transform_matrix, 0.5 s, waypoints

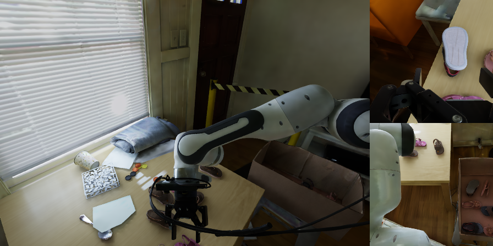R 415 536 148, -68 39 -62, 68 65 -34, 79. Camera 176 702 754, 73 -45 -52, -51 -86 3
matrix: -0.272 0.679 -0.682 0.415 0.656 0.649 0.385 0.536 0.704 -0.343 -0.622 0.148; gripper: 0.079

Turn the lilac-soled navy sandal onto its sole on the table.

matrix: -0.243 0.682 -0.690 0.422 0.686 0.624 0.375 0.556 0.686 -0.382 -0.619 0.131; gripper: 0.078
